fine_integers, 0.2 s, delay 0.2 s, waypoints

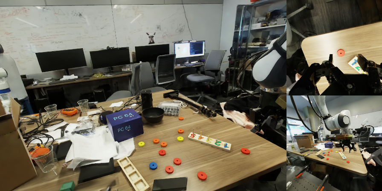R 451 -191 182, 3 -5 -100, 17 98 -5, 55. Camera 90 385 538, 92 -21 -33, -25 -96 -9
45089,-19080,18173,2647,30936,-761,5511

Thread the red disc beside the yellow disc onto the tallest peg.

51485,-19392,6469,2538,31303,-79,5511
